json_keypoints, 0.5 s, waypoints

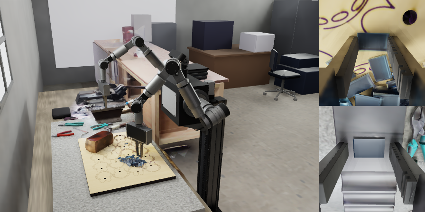R 481 -461 125, 0 1 -100, -6 100 1, 34. L 407 146 30, 0 0 -100, -46 89 0, 23. Base. Head 0 51. Camera 796 1513 835, -33 -88 -34, -94 35 0
{"right": {"points": [481.6, -461.8, 245.3, 482.8, -488.0, 125.2, 479.6, -434.1, 125.5]}, "left": {"points": [406.9, 145.5, 150.0, 397.3, 164.8, 29.9, 417.1, 126.2, 30.0]}, "base": [0.0, 0.0, 0.000], "head": [0.000, 0.898]}

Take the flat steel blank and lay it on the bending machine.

{"right": {"points": [481.1, -462.0, 265.2, 481.9, -487.7, 145.0, 478.7, -434.6, 145.4]}, "left": {"points": [405.8, 146.3, 170.5, 397.6, 162.7, 50.5, 414.5, 130.4, 50.5]}, "base": [-0.1, -0.1, -0.001], "head": [0.000, 0.897]}
